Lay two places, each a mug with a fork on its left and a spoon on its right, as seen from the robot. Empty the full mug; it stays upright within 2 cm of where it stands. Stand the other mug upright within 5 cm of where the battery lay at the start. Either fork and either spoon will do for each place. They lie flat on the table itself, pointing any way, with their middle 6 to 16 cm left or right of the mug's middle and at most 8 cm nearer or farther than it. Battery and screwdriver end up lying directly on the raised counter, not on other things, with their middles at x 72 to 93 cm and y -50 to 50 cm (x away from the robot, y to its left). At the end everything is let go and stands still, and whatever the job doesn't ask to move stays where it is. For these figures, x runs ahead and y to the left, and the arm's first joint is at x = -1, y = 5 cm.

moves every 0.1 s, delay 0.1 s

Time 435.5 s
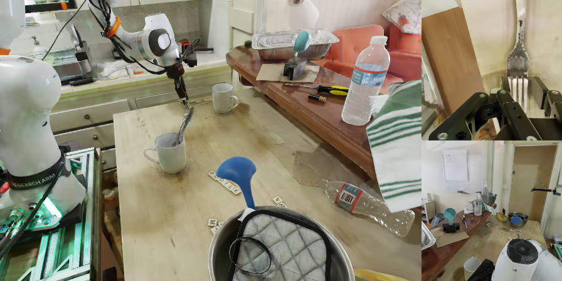C535 R468623498523597501508499400043e406486421

R499502499500499500505
R499501498
R499500498
hold
hold
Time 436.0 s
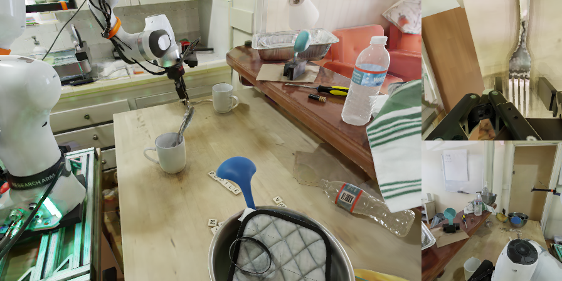C535 R468624498523597501509499400048e406486420

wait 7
R498480499502504500500
R497462498503508499500
R499447478506519498489
R500438456508528497489
R501440431509535497492
R499445415510538498500
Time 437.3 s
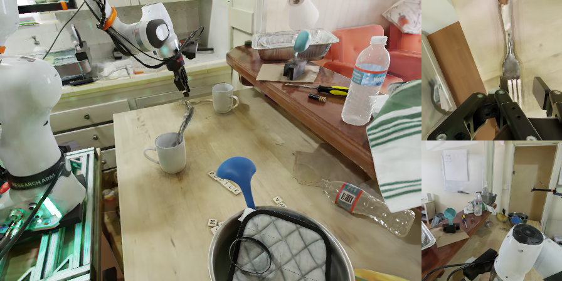C535 R472609493527596505487509401037e405478409

R497450408511540498500
R496453408513540499500
R494453409514541499500
R495452410514541499500
R498450411515541498500
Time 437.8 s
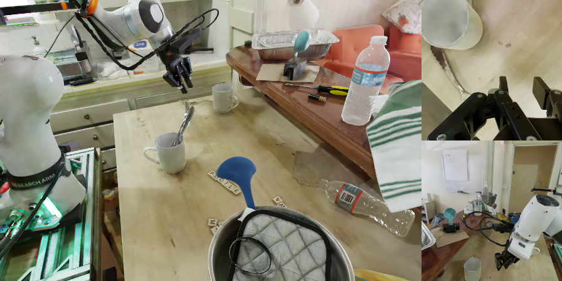C535 R475594462534594503444523421037e404467377

R503449411515541497500
R503454421515541496500
R503460432514542495500
R502470449513542495500
R502479461512543494500
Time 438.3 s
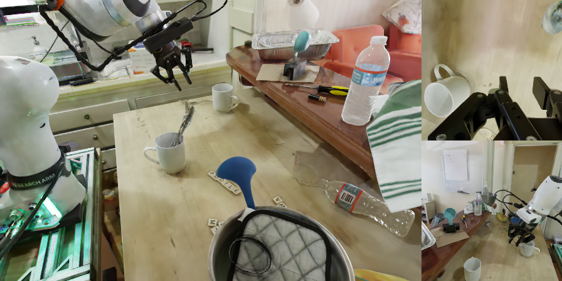C535 R476579436538593503414536463037e398467345

R504485469511543494500
R506488472511543494500
R508488472511543494500
R509487471511544494500
R508487471511544494500
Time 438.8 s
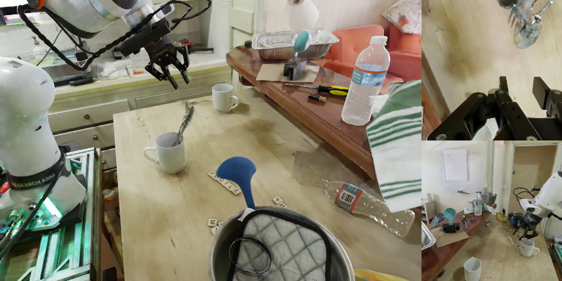C535 R476575428542591498411542515037e389469338

R507486471511544494500
R506489473511544495500
R504491475511544496500
R503504479508533497500
R503516483504522498500
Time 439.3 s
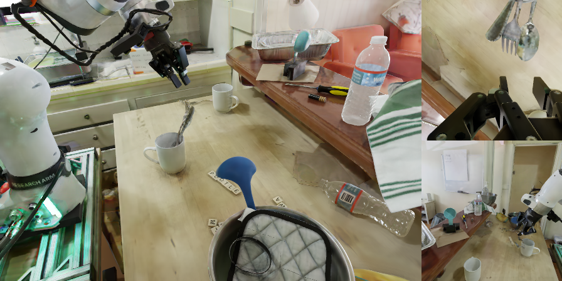C535 R478573421544589490432541561037e384469338

R503516487501513499500
R504511492500508499500
R507504496500506498500
R508500498500504498500
R509499498500504498500
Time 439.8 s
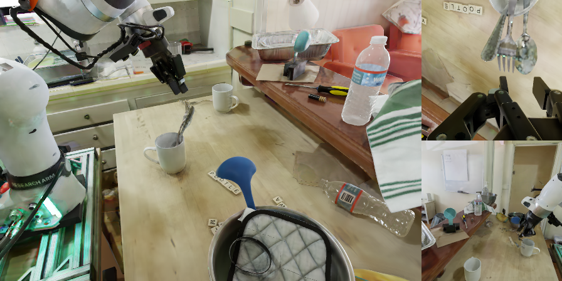C535 R476577418542590487436539567037e383469340

R509499498500504498500
R509499499500503498500
R507499500
R506499501
R504499501
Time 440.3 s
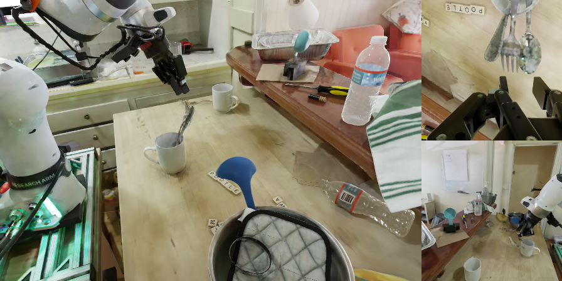C535 R478577418543589486439540569037e383469341

R502499501
hold
hold
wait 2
R501503497504503494500
R503506495509507488500
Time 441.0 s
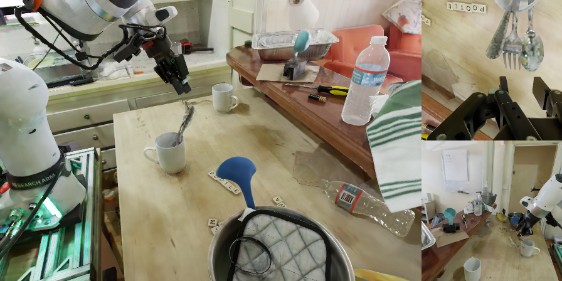C535 R479576418545588486441541569037e383468342

R502511492510508487500
R499515490510507488500
R498517490507505493500
R498517490504503496500
R499517491
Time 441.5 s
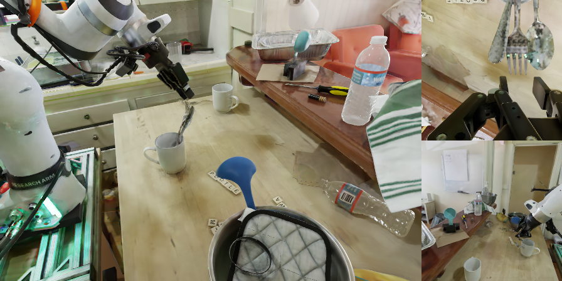C535 R481581416556582491452541578037e381468344

R501518493
R500514495
R499509497
R499505498
R499502499
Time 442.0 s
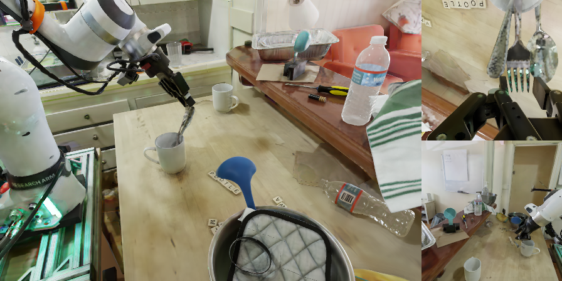C535 R482585414556582491453541578037e382467347

hold
hold
hold
hold
hold
hold
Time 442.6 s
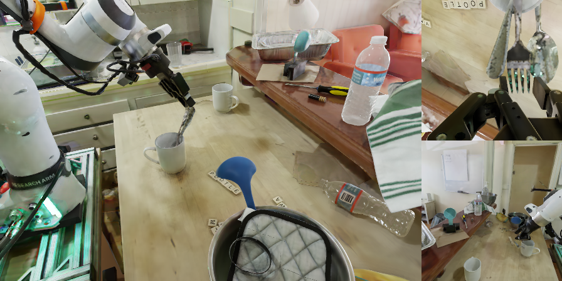C535 R482585414556582491453541578037e382467347

hold
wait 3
R500499500500500500463
R500499500500500500463
R500499500500500500466
R500499500500500500476
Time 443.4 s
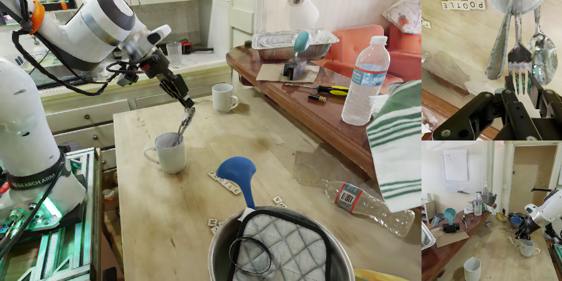C535 R482585414556582491453541578024e382467347

R500499500500500500476
R500499500500500500476
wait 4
R500492501
R501485503
R502472507
R503461509
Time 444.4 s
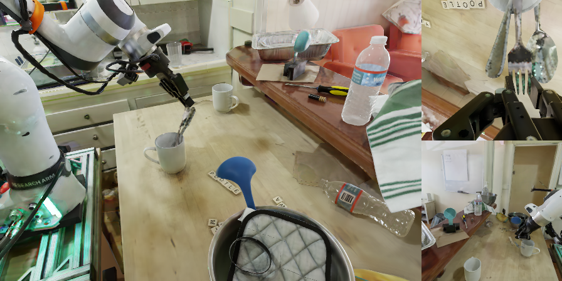C535 R482583415556582492453539579024e380468346

R503452510
R502448511
R500447511
R500447511
R499454509498499502490
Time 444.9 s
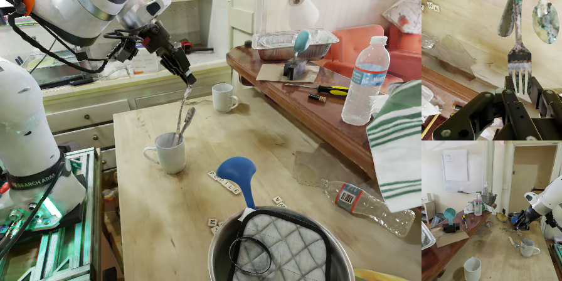C535 R485566419558581493455540580024e376470340

R498460508498499503490
R497475505497499503490
R495487503497499503490
R494495501497499503490
R494499500497499504490
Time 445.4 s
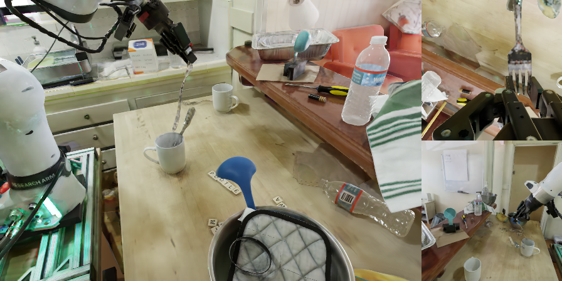C535 R486556421558581493455540580024e375472337

R494499500497499504490
R494499500497499504490
R496499501498499503490
R498499501
hold
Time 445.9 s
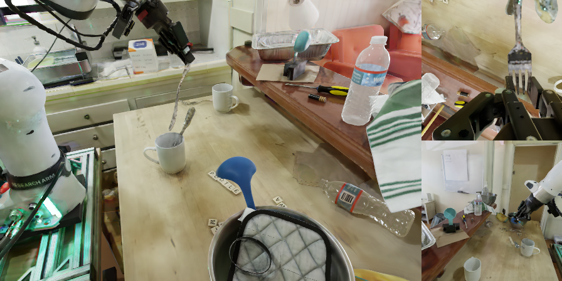C535 R484555421556582491453540579024e376472336

hold
hold
hold
hold
hold
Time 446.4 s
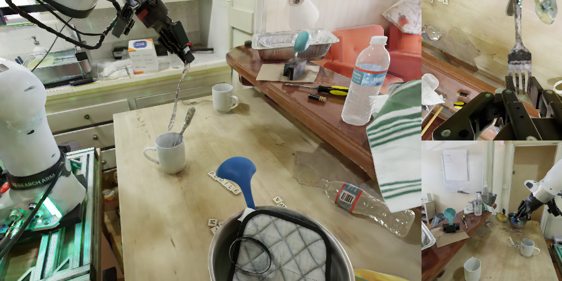C535 R484555421556583491453540579024e376471336

hold
R498490506498499505490
R496480512496499511490
R487489525493498522490
R481502535490497530490
R479522540487496535490
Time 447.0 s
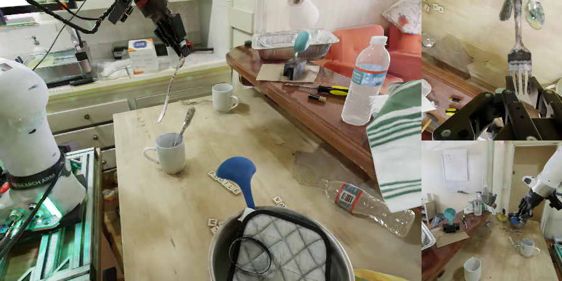C535 R478552425540591489444533576024e382470340

R482535541484496537490
R490558534484496535490
R498575526484497532490
R503589518485498530490
R505595512485498529490
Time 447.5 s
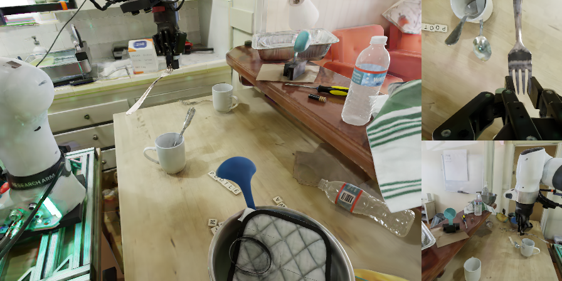C535 R469571436496597477427513567024e399466365

R506595509486498527490
R507595508486498526490
R509593505489499517490
R511592503493500509490
R512576501496501503490
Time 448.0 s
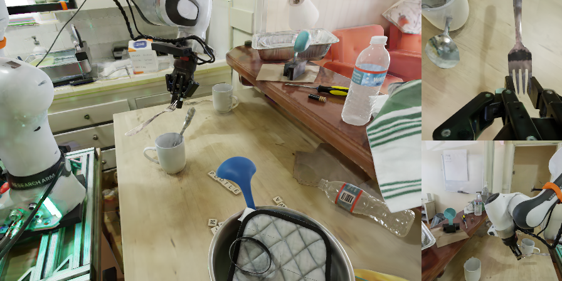C535 R467605439469588463423499564023e414473397

R511560501
R510541501
R509530501
R508519501501502498490
R507513500501502498490
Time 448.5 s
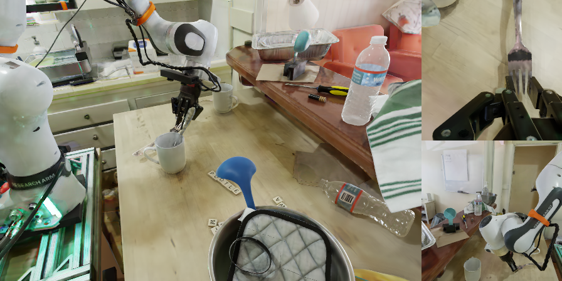C535 R468621439468586461422500563023e420481409

R507509500501502499490
R507508500501502499490
R506508499501503499523
R505509498501503499523
R505508498501502499523
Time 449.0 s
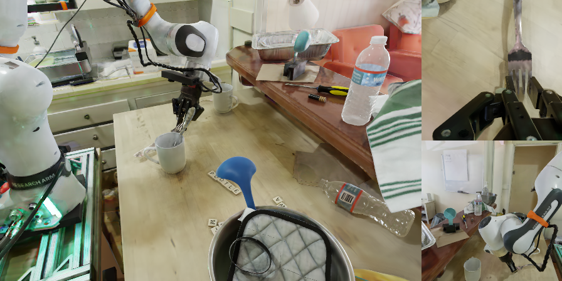C535 R469621439468587462423499563031e421482409

R503506499500502499515
R501504500500501499505
hold
hold
hold
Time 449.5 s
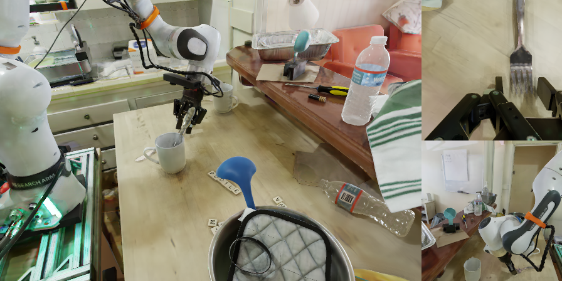C535 R470623439468587463423499564046e422483409

hold
hold
hold
hold
hold
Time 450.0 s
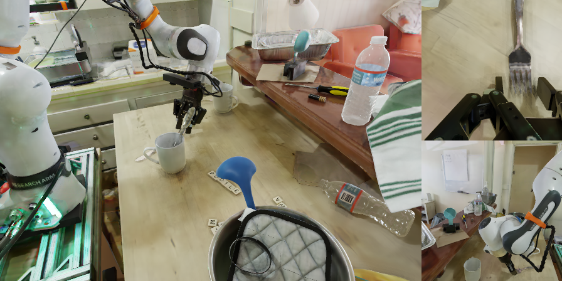C535 R470623439468587463424500565046e422482409

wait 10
R500499499
R501499498
R503481501501500499500
R505464503502500498500
R505439502502501497500
R503419497502501498500
R501407491501501498500
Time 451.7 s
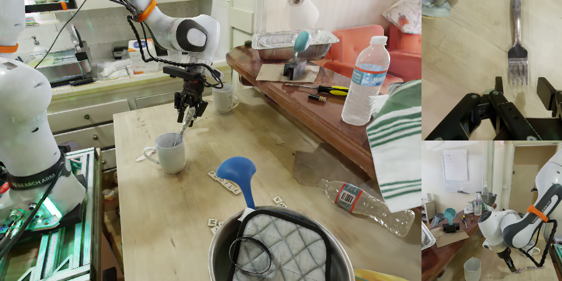C535 R472612441471589465424500565046e418478403

R500403486502500498500
R499404483
R498407482501500499500
R500412476501501498500
R503416470501501498500
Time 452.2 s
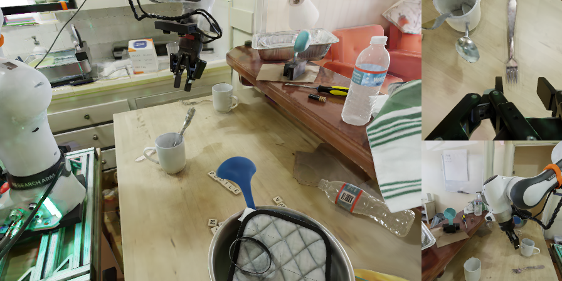C535 R474573436474592470425500566046e408468381

R507442460508502491500
R511466453515504484500
R512497442521506478500
R510520434526506474500
R505535432528506473500
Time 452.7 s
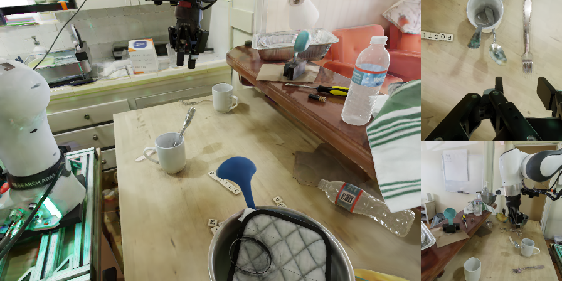C535 R482563422492599487429504570046e396466360

R501542434528505473500
R494541455521503480500
R490538475513500488500
R492533491506498494500
R499531497501497497500
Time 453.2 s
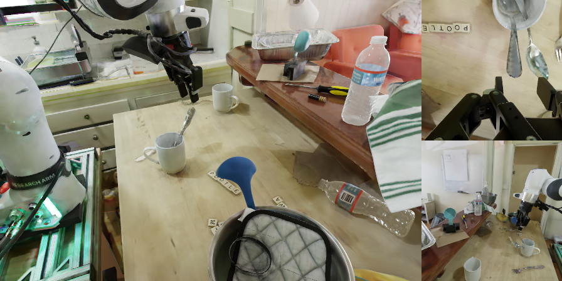C535 R482578406515598512434501575046e380470338

R505529496499498498500
R508528493498498499500
R509526492497498499500
R510525491497498499500
R509518492497498499500
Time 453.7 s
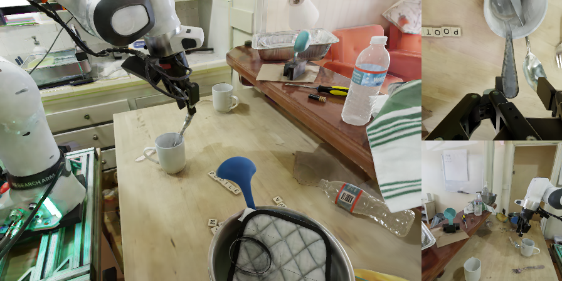C535 R481587406515598513434500575046e383469340

R509511492497498499500
R509506492497498499500
R509503492498497499500
R508502493498497498500
R508502493498497498500
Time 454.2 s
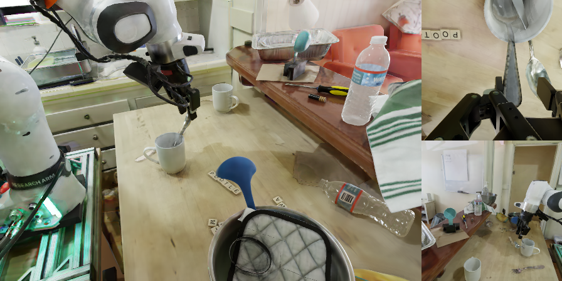C535 R481589406515598513434501575046e385468342

R507502493498498499500
R506502494
R505501495
R504500498
R502499499
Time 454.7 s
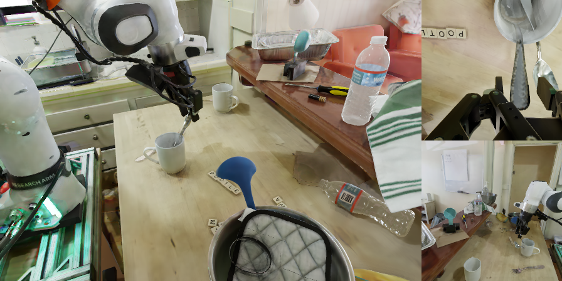C535 R483590404516598511433502574046e385468343

hold
hold
hold
hold
R499499501500500500460
R499499501500500500460
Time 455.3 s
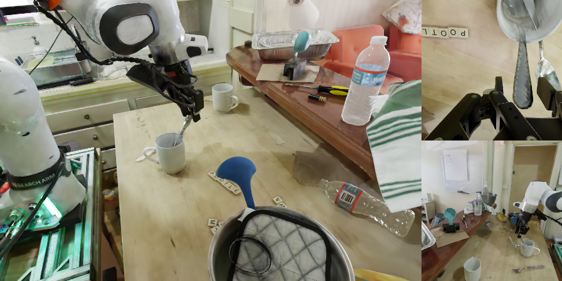C535 R483590404516598511433503574043e386467344

R499499501500500500460
R499499501500500500467
R499499501500500500477
R499499501500500500477
R499499501500500500477
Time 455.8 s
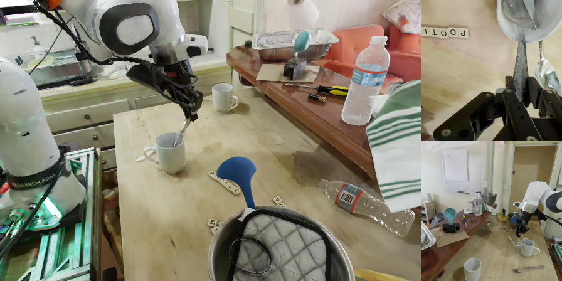C535 R483590404516598511433503574023e385467344

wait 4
R498497498500502498490
R496494496500504495490
R494490494500507492490
R491488494501508490490
R488487494502509489490
R488487494503509489490
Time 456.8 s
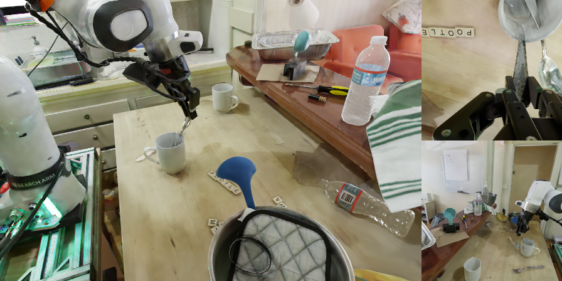C535 R483587403524597508437509577023e379468344

R490484495503509490490
R492482497503508492490
R494475500502509492490
R495470501501511492490
R495464501500513491490
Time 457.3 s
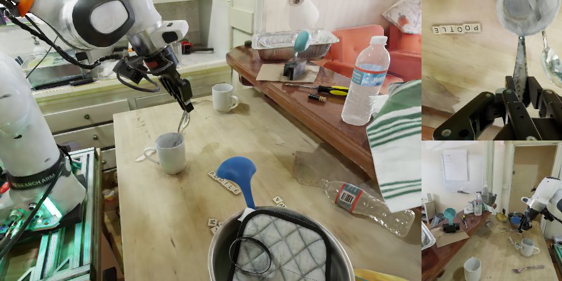C535 R482579403535593507446514583023e367472341

R494460499499515491490e463520485
R495456497499512493490e468522480
R496452496500509495490
R497448498501505498490
R496446501501503499490
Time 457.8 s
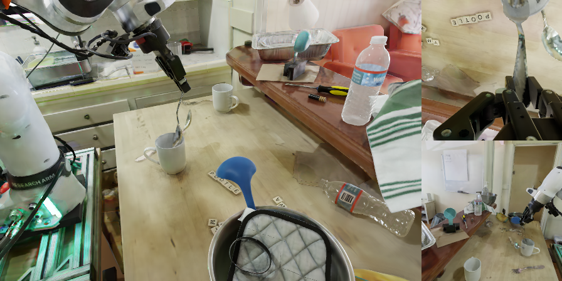C535 R482564401544590500458521589023e357477338

R494462504
R493479506502501502490
R492494506502500503490
R492501506501500504490
R493503506501500504490
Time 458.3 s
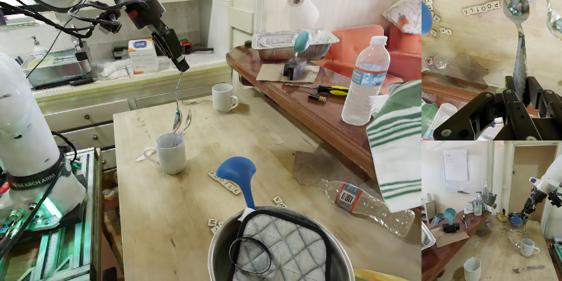C535 R482554401547588500461521589023e354481334

R493502507501500504490
R495501506501499503490
R497500504
hold
hold
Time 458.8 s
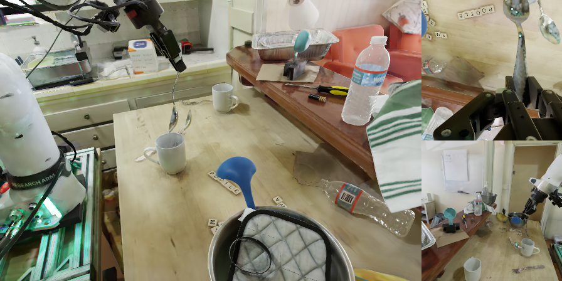C535 R480554403544590501460519589023e354481333

hold
hold
hold
hold
hold
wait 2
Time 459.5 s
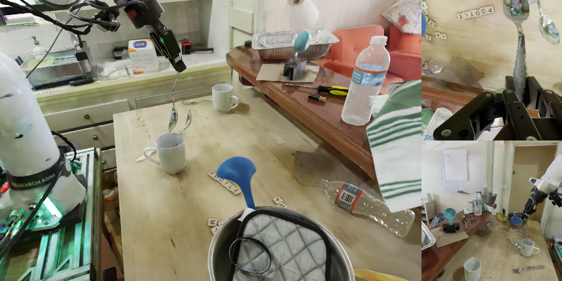C535 R480554402544590501459519589023e355481333

hold
hold
R502490495498501506490
R503480490496501511490
R507492473492501521490
R511507459489501529490
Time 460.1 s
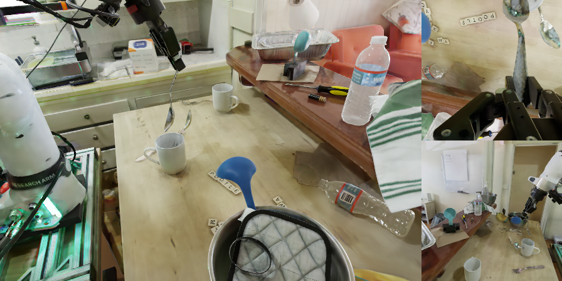C535 R479551399535594497458518589023e359478335

R513535455486502534490
R515554457485503537490
R514571466483503537490
R514580473482502537490
R513584476482502537490
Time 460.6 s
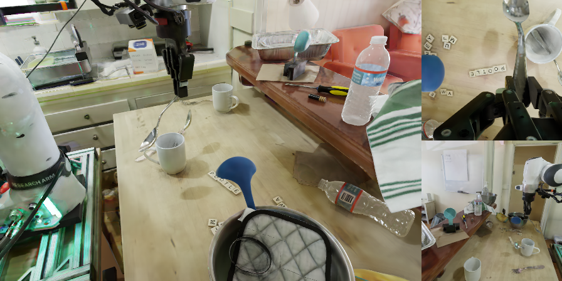C535 R481569382492598483452511587023e382469348

R513585477482502537490
R514585475481502537490
R515585474481502537490
R515584479483501532490
R514583483485501527490
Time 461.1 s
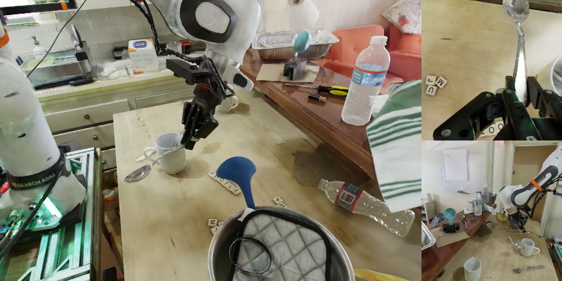C535 R482600374450580467450505586023e420472378

R511568488489501519490
R508551493492502513490
R506533496496502507490
R505520499499502504490
R503508500
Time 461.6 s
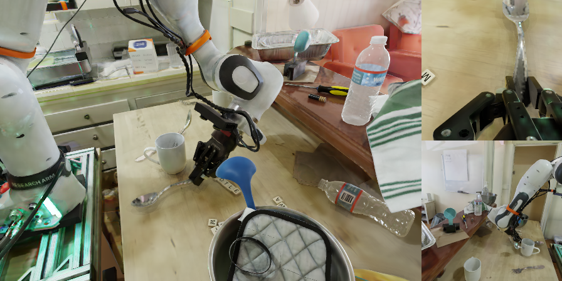C535 R484622372438566458448505585023e442489396

hold
R499498499
R498497499
R498498499500503500523
R498498499499502499523
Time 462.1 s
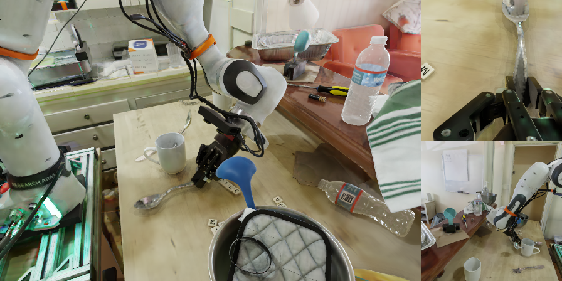C535 R485623371436566460449503586023e445491396

R498498500499501499523
R498498501499501499515
R498498502499501499505
R499498501
R499498500
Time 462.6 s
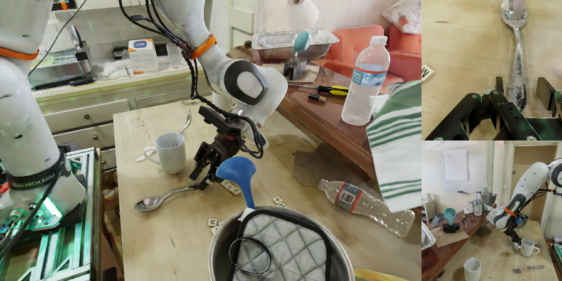C535 R485622372436566460450504586045e445491396

R499499499
R498500498
R498500498
R498500498
hold
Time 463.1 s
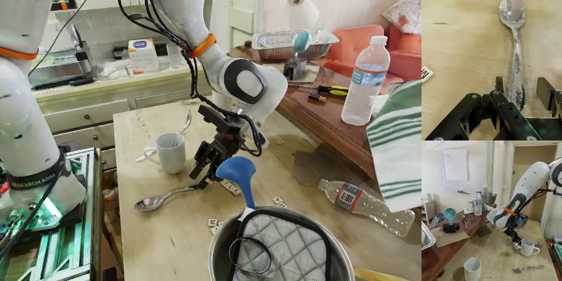C535 R484622372436566460451504587045e445490395

hold
hold
hold
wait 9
R505485503500499498500
R510468506
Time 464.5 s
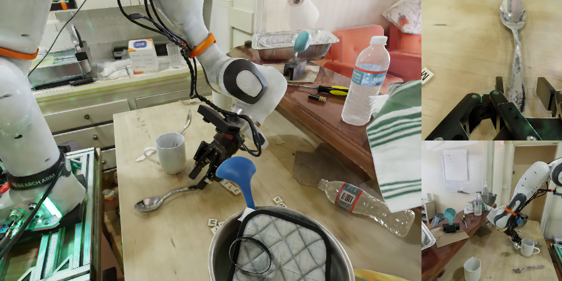C535 R484622371436566460450504587045e443489394

R514443511501498496500
R516423516501498496500
R511411521503494486520
R504407524505491476520
R492409527507488469517
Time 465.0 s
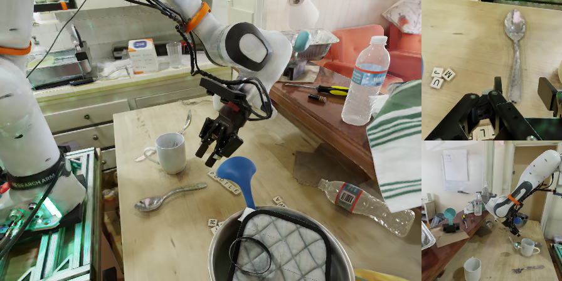C535 R493598375448574457446510584058e430478386

R481414530509486466507
R473433537511484464500
R469450544512484463500
R464478556512484463500
R461499565511483464500
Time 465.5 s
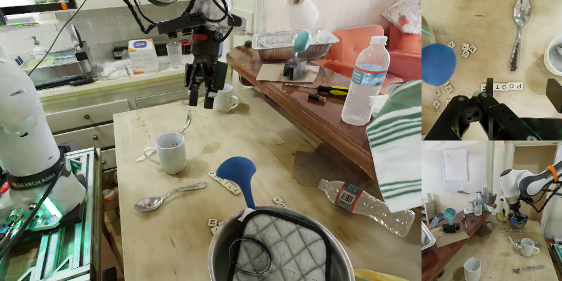C535 R488570391500592460441532574066e396465361

R459520571510484466500
R459532574509485468500
R462538571508486470500
R466539568507486471500
R480538543505490481500
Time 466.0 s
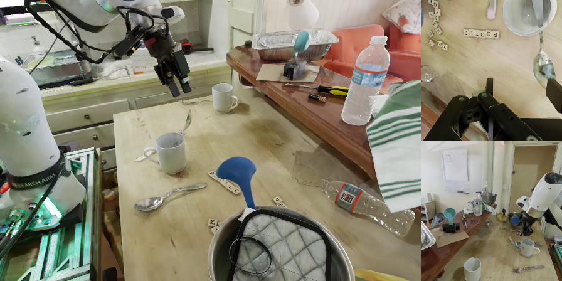C535 R476579416544585472445550567066e382466352

R493537520503494491500
R507538501
R517538492
R520541488
R520543487500501503500
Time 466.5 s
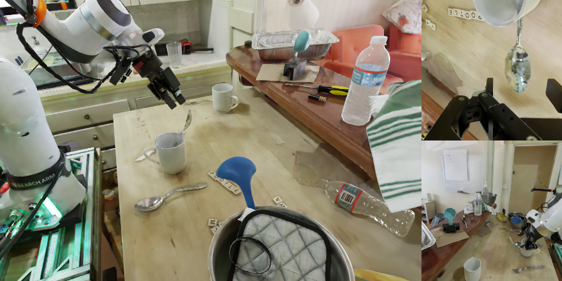C535 R474591418554581477447554566066e384465358

R517540489500501503500
R515536492499501504500
R511525497499501503500
R510516502
R510508505
